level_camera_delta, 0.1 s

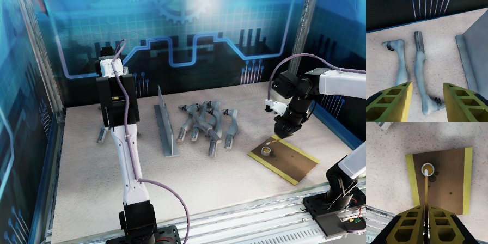R 347 625 753, -12 98 16, 80 0 59, 3. L -239 605 971, 3 83 56, 100 -4 0, 39. Camera 751, 0 60 80, 100 -1 0

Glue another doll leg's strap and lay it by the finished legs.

R500500500500500500497 L448509497518521506499
